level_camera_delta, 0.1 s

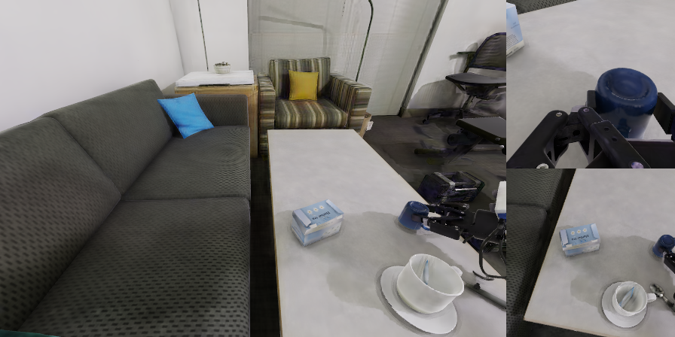R 489 451 437, -62 35 70, 74 -1 67, 59. Camera 511, -1 55 84, 100 2 0

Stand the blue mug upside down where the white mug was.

R490506498499499501460
